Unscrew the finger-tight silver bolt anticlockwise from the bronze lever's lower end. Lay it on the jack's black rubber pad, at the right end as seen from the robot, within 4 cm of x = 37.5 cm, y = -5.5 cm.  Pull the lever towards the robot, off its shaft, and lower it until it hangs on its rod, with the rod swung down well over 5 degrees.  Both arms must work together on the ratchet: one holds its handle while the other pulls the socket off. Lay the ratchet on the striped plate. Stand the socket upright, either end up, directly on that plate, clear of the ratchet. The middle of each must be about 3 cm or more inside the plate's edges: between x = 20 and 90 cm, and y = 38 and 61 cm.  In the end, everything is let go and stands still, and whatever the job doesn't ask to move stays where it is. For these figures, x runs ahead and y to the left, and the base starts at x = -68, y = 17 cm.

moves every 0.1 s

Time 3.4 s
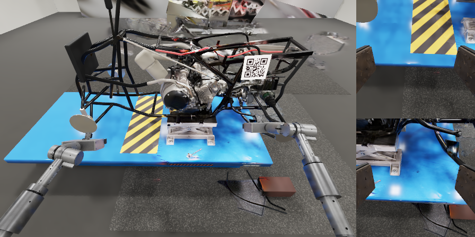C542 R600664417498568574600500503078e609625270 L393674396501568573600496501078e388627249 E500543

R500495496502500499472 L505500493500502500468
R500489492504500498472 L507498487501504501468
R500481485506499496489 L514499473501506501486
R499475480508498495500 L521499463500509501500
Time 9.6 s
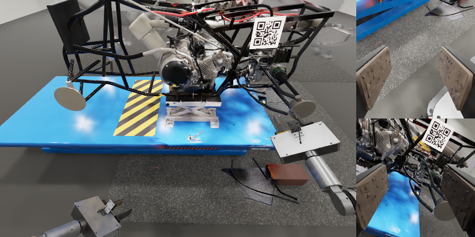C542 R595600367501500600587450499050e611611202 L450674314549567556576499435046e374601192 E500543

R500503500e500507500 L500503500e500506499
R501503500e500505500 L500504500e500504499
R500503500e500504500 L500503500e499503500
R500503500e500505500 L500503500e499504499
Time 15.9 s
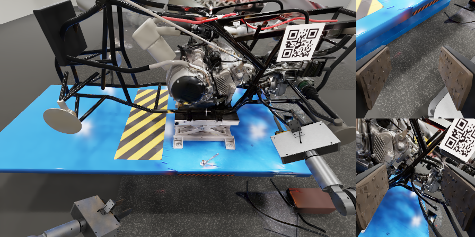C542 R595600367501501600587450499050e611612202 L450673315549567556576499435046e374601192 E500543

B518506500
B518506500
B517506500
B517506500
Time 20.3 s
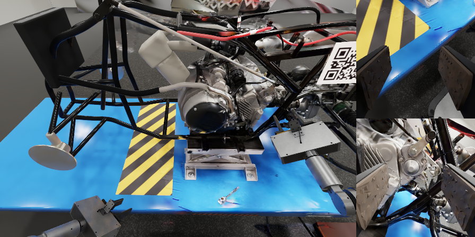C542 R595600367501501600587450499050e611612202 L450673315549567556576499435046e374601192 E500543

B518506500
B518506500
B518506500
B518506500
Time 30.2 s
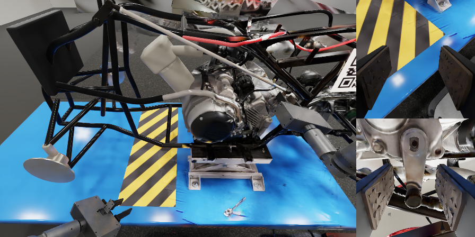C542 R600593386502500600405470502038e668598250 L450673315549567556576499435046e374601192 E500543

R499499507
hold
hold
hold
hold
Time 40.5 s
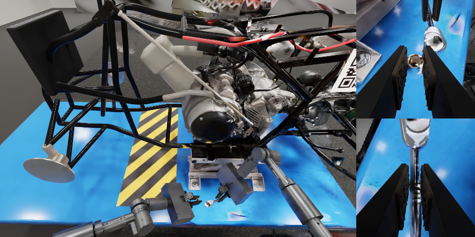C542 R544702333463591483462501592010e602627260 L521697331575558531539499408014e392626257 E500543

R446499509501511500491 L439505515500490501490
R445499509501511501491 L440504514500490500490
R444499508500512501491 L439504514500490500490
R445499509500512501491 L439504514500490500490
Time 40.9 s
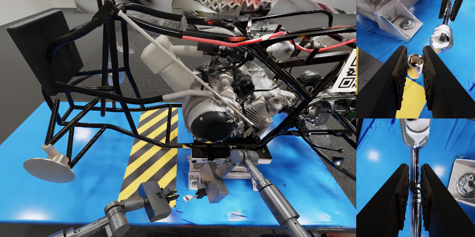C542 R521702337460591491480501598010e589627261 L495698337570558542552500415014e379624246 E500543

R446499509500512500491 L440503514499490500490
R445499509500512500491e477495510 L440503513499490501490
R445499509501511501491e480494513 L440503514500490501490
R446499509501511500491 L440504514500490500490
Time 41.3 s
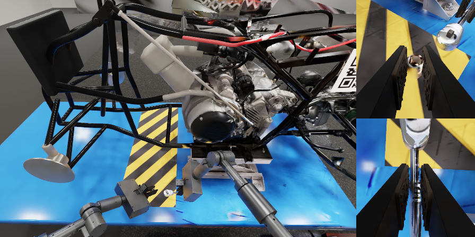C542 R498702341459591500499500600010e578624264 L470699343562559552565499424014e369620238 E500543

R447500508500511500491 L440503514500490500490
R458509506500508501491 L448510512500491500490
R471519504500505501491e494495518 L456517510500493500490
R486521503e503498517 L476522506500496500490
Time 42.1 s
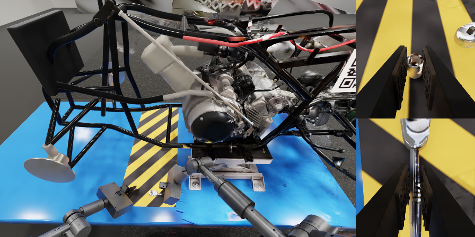C542 R481712343458591504510500599010e571620272 L448710349555558560574499433013e364618237 E500543

Re505501503
Re505501503
hold
hold
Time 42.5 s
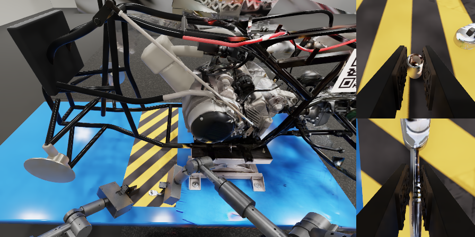C542 R481712343458591504510500599010e572621273 L448710349555558560574499433013e364618237 E500543

hold
R499500500500500500525 L500501500500500500529
R499500500500500500525 L500501500500500500529
R500501500500500500513 L500500500500500500516
hold
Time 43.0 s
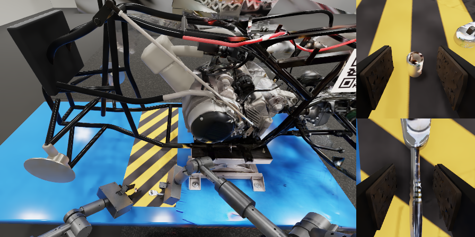C542 R481712343458591504510500599034e572621273 L448710349555558560574499433042e364618237 E500543

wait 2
R500492500 L500493500
R500484500 L500485500
R509471493 L495473493
R517460487 L489461487
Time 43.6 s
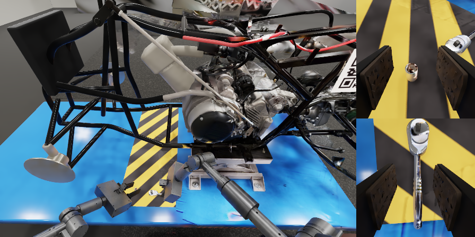C542 R483702341458591504510500600034e574622269 L448701346556558560574499432042e361615232 E500543

R525459482e527512478 L483460479
R532462477e533512477 L478464472
R525474483 L483475479
R516485489 L489486487
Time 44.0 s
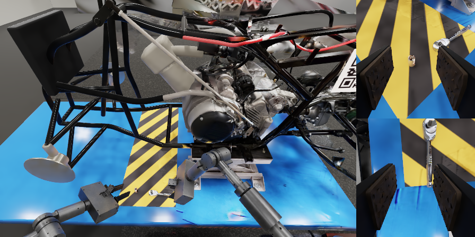C542 R494688334458591504510500599034e583626261 L440688337555558559574499433042e354608221 E500543

R507493495 L496494494
L498500498
hold
hold
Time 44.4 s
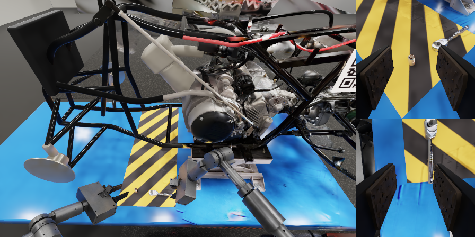C542 R495687333458591505510500599034e584626260 L440687337555558559574499432042e353607220 E500543

hold
hold
hold
hold
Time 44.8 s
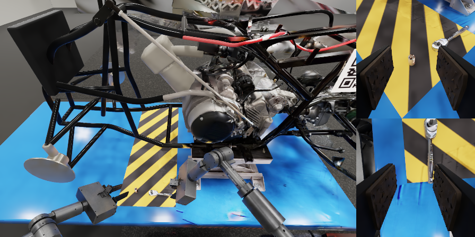C542 R495687333458591505510500599034e584626260 L440687337555558559574499432042e353607220 E500543

hold
hold
hold
hold
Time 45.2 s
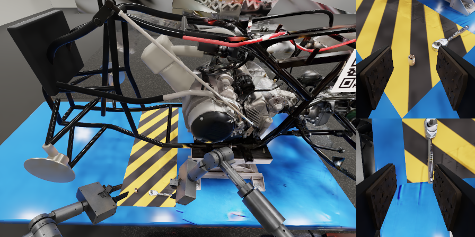C542 R495687333458591505510500599034e584626260 L440687337555558559574499432042e353607220 E500543

hold
hold
hold
hold
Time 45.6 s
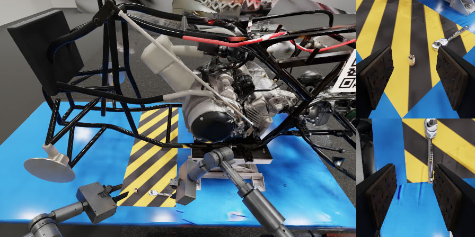C542 R495687333458591505510500599034e584626260 L440687337555558559574499432042e353607220 E500543

done
